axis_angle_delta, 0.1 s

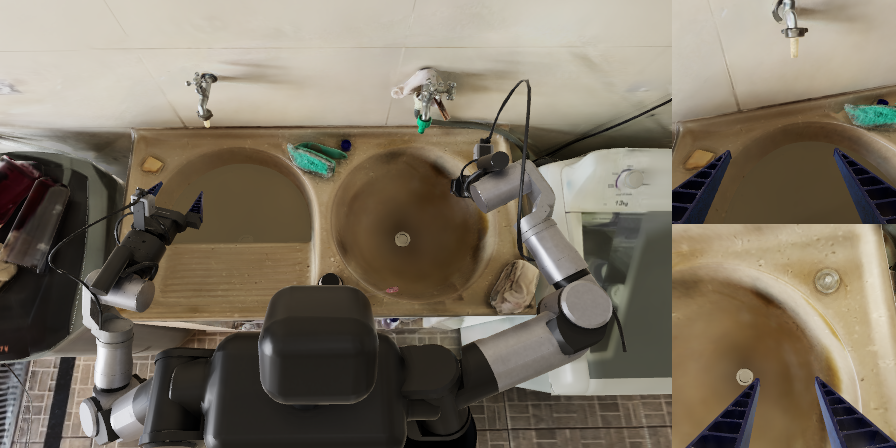R 471 -408 97, 41 -5 -91, -10 -99 1, 55. L 440 322 188, 93 -25 -28, -26 -97 2, 103. Camera 57 -43 1128, 30 -1 -95, -1 -100 1

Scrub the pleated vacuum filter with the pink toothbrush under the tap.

right position: -2.2 1.6 0.4; rotation: 0.03 0.45 0.89 4.4; gripper: 5.5
